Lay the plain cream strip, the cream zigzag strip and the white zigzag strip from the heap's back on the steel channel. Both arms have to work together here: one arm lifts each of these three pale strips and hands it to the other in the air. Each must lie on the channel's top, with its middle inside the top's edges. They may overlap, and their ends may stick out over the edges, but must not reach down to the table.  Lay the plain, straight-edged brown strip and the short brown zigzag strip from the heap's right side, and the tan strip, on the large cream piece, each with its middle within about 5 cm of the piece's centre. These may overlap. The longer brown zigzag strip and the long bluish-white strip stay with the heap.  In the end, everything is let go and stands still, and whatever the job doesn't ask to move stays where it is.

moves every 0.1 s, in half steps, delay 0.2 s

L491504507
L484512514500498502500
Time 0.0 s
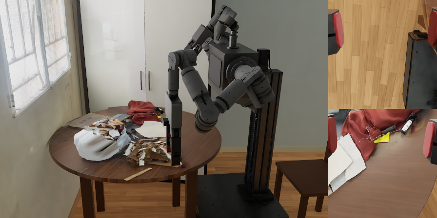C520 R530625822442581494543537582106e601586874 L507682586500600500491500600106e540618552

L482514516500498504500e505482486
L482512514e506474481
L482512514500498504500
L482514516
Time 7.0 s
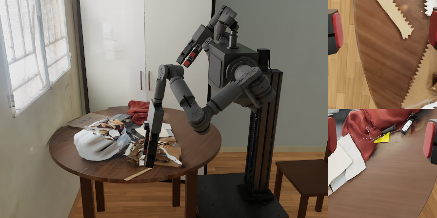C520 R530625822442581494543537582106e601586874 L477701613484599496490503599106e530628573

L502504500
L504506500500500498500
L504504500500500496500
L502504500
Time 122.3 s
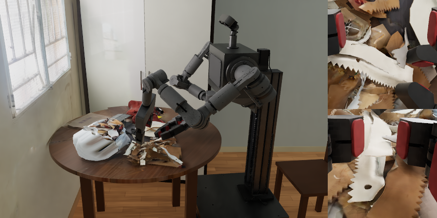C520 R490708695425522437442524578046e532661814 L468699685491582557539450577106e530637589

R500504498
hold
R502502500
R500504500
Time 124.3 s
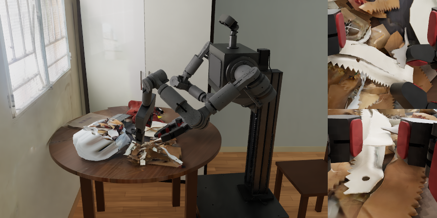C520 R490711694425521437441524577051e532662813 L468699685491582557539450577106e530637589

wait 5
R498498496500500500492
R497498494500500500492
R497498494500500500463
R497498494500500500464
R494498495500500500485
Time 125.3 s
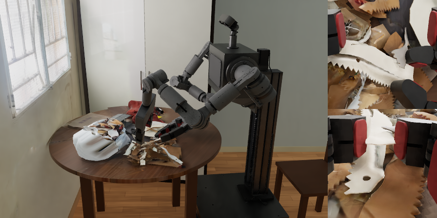C520 R490711694425521437442524578035e532662812 L468699685491581557539450577106e530637589

R492498495
R492496495 L500498500
R494496495 L500494500
R498492496 L500484496
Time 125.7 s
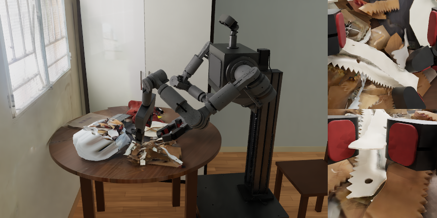C520 R490711693425522437442524577003e532662812 L468698685491581557539450577106e530637589

R502490496 L501476492
R500492498 L503482494
R500490498 L501482494
R502486496 L501476490
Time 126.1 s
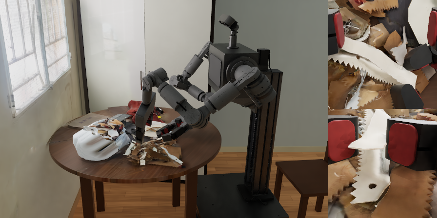C520 R489710692425522437442524577003e531661811 L468696684492582557539450577106e529635588

R502486496 L501474488
R502486496 L501474490
R500488496 L499480494
R500474496 L502464482
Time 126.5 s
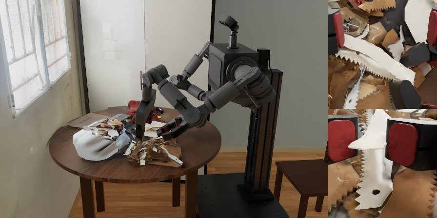C520 R490708691425522437442524577003e531661811 L469692682492582557539450577106e528633587

R502458498 L505444470
R502450498 L501434468
R500450500 L501434468
R498470500 L502462482
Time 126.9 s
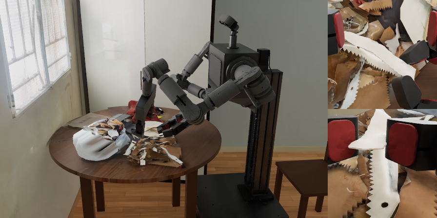C520 R491701691426522437442525577003e529660811 L469682678492582557539450577106e527628585

R498492500 L500490496
hold
hold
hold
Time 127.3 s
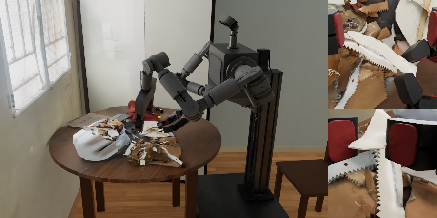C520 R491696690426521437441525577003e527658811 L469675675491581557539450577106e527625582

R500492502501494506500 L505496494503506506500
R500486504501490510500 L507492491507514513500
R499484506503488514500 L509490487510520519500
R501482508502486516500 L510486483512522523500
R501482510502484518500 L512488483512524523500
R499480510502482518500 L512490485514524524500
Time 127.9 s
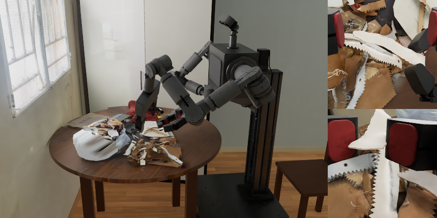C520 R491694691429517432434519573003e525654815 L471674672490578562553452570106e530629578

R499480512502482520500e469454525 L513490487514524524500
R498480516502482520500e472456521 L515492490512524523500
R498482516504482521500 L513492493513524526500
R498484518504482521500 L513492495513524526500
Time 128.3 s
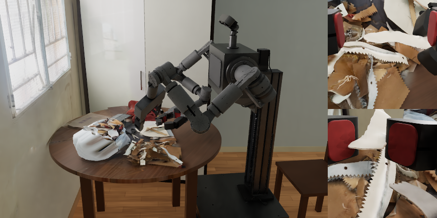C520 R491689694438507422422506562003e519645822 L474671669489568572575459551106e536637570

R498484518502482518500 L514494497512524523500
R498484518502484518500 L516496500512524521500
R501490510501490512500 L510498501507514513500
R501492510501490510500 L508498503507512513500
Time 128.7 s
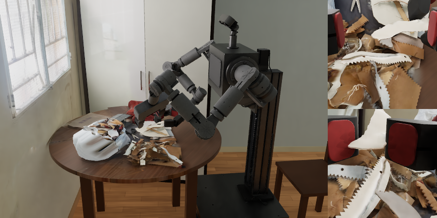C520 R490687698447502416416495553003e515637826 L477670668491560579589469534106e541641567

R499490514503488514500 L510498503510518517500
R497492512503488512500 L510498503508516515500
R499492510501490510500 L510498505507514513500
R501492510501490512500 L510500505507514513500
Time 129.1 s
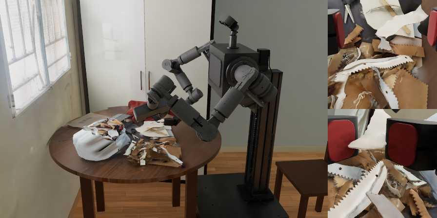C520 R490685700454498411412486546003e514633829 L478669669494554584595478522106e543644567

R501492510501490510500 L510502505507512513500
R499492510501492508500 L508500505507510511500
R499494508501492508500 L508500505505510509500
R501494506501492508500 L508500505505510509500
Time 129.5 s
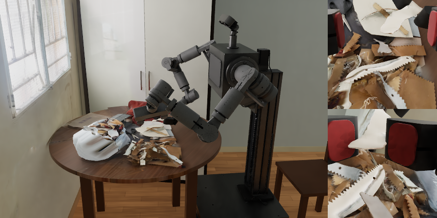C520 R490684702460496408411479540003e512629830 L480669670497550587598486512106e544645567

R501494506501494508500 L506500505505508509500
R499494506501494506500 L505500507505508509500
R499496506499494506500 L505500507503508508500
R501496506499496506500 L506500505503506506500
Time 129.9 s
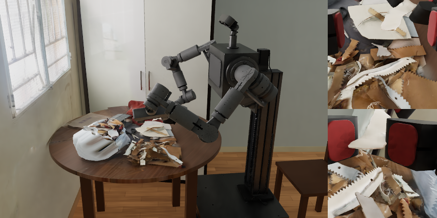C520 R490683704465494406410474535003e512627831 L481669671499546589600493505106e544646568

R502496502
R502498502502496502500 L502500502502504504500
R500498504502496504500 L502500502502506504500
R500498502500496504500 L504500502502504504500
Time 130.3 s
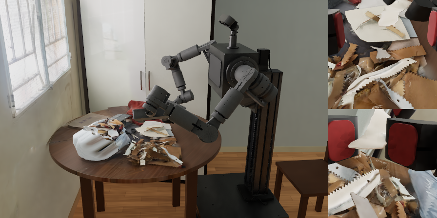C520 R489682705468493406410470533003e511626831 L482670672501545589600496500106e544646569

R502498502 L504500504504504504500
R502496504500496504500 L504500504504504504500
R500496504502496504500 L504500502502504504500
R500498502502496504500 L502500502502506504500
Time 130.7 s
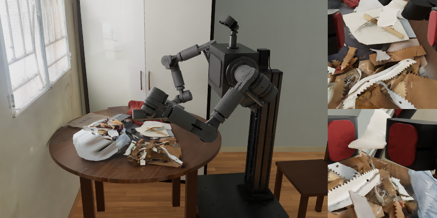C520 R489681706471493405410468530003e511625831 L483670672503543590600500497106e543646569

R500498502 L504500504504506504500
R502498504500498504500 L504500504503504506500
R502496504500496504500 L504502502501504506500
R500496502 L502500502502504504500
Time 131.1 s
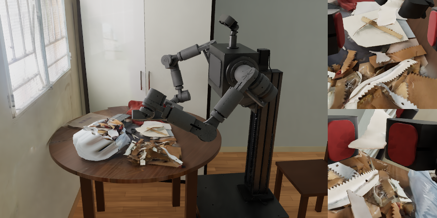C520 R489681707473492404411465528003e511623831 L484670673505542591600504493106e543646570

hold
hold
hold
hold
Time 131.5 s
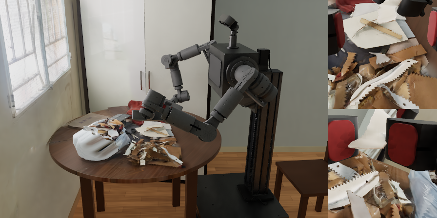C520 R489681707474492404410464527003e510623831 L484671673506541591599506491106e543646571

L501502512500500500485
L503504524500500500485
L503504528498500502500
L501506526498498502505
L500504518500500500508
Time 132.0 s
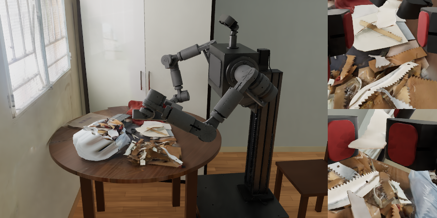C520 R489681707474492404410464527003e510623831 L485670676506541591599506491083e543647572

L500504516500500500490
L502504520498498500482
L502504520
L500504518
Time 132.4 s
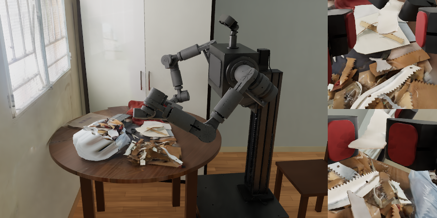C520 R489681707474492404410464527003e510623831 L485671680505542591599507491078e543649574

L500504516500500502509
L500504516500500502510
L501502508
L501502506500500500488
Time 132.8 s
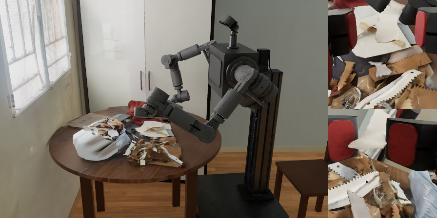C520 R489681707474492404410464527003e510623831 L485672684505543590599507492080e543650576

L499506510500500500493
L499506512500500500509
L501504510500500500512
L501504508
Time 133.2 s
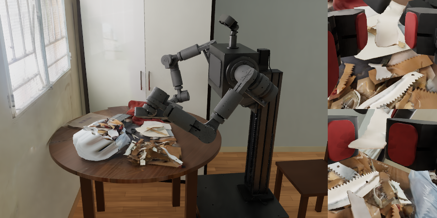C520 R489681707474492404410464527003e510623831 L485673687504543590599507492068e543651577

L499504508
L500502504
L500502504500500500460
L499502506500500500460
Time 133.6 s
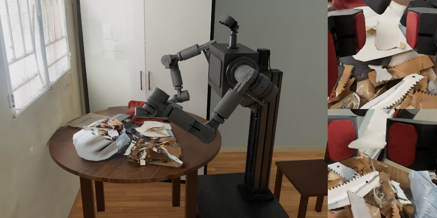C520 R489681707474492404410464527003e510623831 L486674688505543590599507492052e543651578

L500502504500500500483
L500502502
L500502504
L500504504
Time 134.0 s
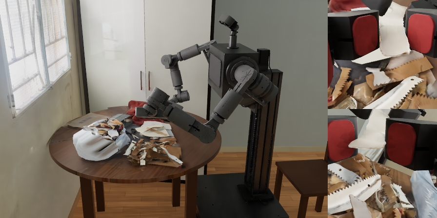C520 R490680706475492403410464526003e510623831 L487674690506542590599507491004e543652579

L500504504
L500502504
L500502504
L498502504
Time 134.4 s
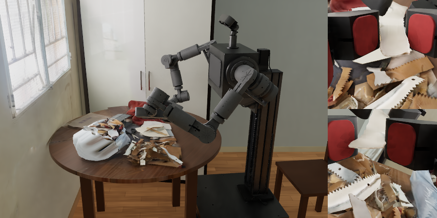C520 R490680707475492403410464526003e510623831 L486674690505543590599507491003e543652579

L498502504
L500502504
L500502504
hold
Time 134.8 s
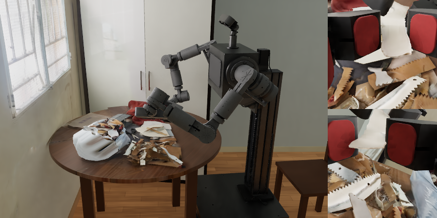C520 R490680707475492403410464526003e510623831 L486675691505543590599508491003e543652579

hold
L500500502
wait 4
R500500500500498502540
R500500502500498502540
R502500500500500500518
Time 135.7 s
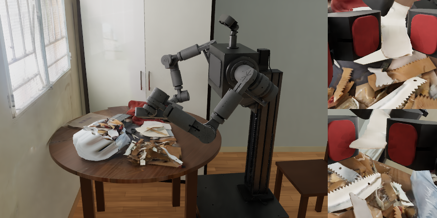C520 R490680707475492403410464526020e510623831 L486675691505543590599507491003e543652579

R500500500500500500509
hold
hold
R500500500500500500505
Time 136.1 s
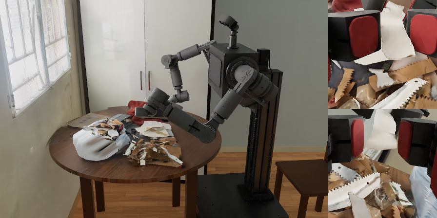C520 R489680707475492403410464526048e510623831 L485675691504542590599507492003e543652579

hold
hold
hold
hold
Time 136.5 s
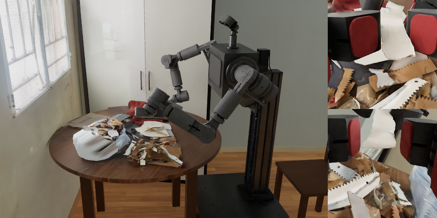C520 R489680707475492403411464526056e510623831 L485675691504542590599507492003e543652579

hold
hold
R500500500500500500505
hold
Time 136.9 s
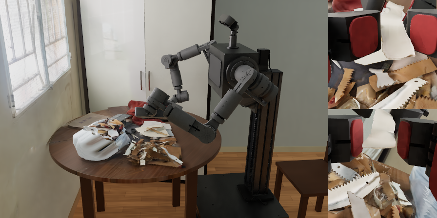C520 R489680707475492403411464526055e510623831 L485675691504542590599507492003e543652579

hold
hold
hold
hold
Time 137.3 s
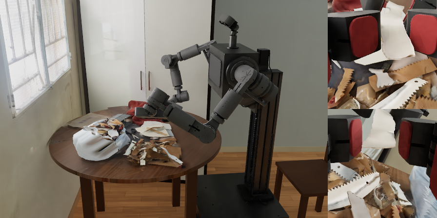C520 R489680707475492403411464526050e510623831 L485675691504542590599507492003e543652579

hold
hold
hold
hold
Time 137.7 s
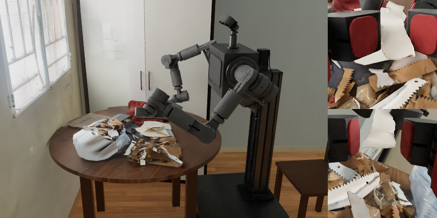C520 R489680707475492403411464526057e510623831 L485675691504542590599507492003e543652579

hold
hold
hold
hold
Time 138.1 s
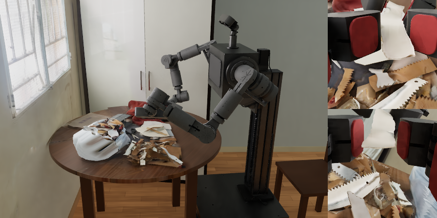C520 R489680707475492403411464526049e510623831 L485675691504542590599507492003e543652579

hold
hold
hold
hold
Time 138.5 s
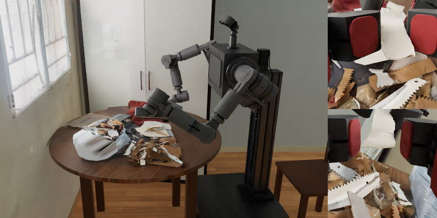C520 R489680707475492403411464526054e510623831 L485675691504542590599507492003e543652579

hold
hold
hold
hold
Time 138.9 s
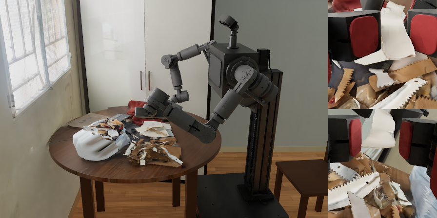C520 R489680707475492403411464526055e510623831 L485675691504542590599507492003e543652579

hold
hold
hold
hold
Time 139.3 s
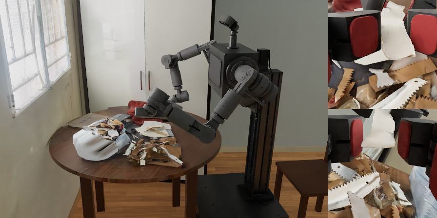C520 R489680707475492403411464526049e510623831 L485675691504542590599507492003e543652579

hold
hold
hold
R500508500500500500540
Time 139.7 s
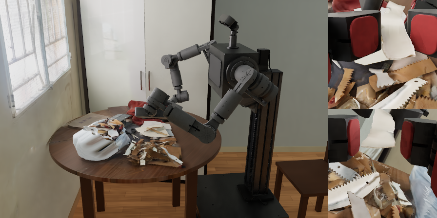C520 R489680707475492403411464526056e510624831 L485675691504542590599507492003e543652579

R500516500500500500540
R506522503500500498520
R511524507500502498510
R511524509
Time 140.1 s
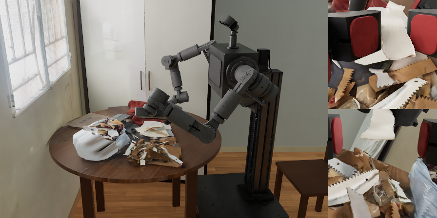C520 R489683708475492404411463526100e511625831 L485675691504542590599507492003e543652579

R511524507
R511524507500502498500
R513524507
R507518507
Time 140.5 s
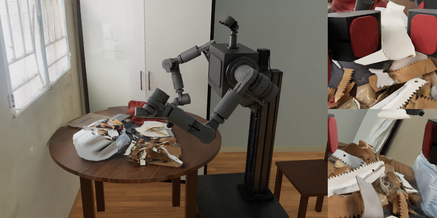C520 R491688710474493404411465527106e513630831 L485675691504542590599507492003e543652579

R512516501497510488500
R519516496495520475500
R523516494495522473500
R523516492497522476500
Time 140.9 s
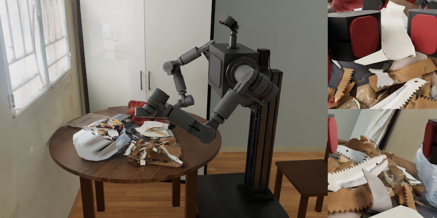C520 R494691710468493406410471533106e515634831 L485675691504542590599507492003e543652579

R513512495498514484500
R511510493497514486500
R515510492498518484500
R515512496498514484500
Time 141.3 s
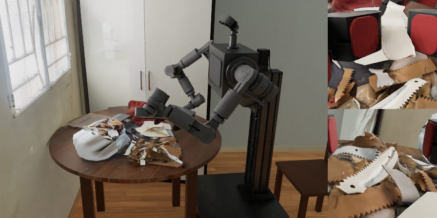C520 R498694708455496411412486545106e519641831 L485675691504542590599507492003e543652579

R515510496496512483500
R513508493498514484500
R513508493497512486500
R511508495497510488500
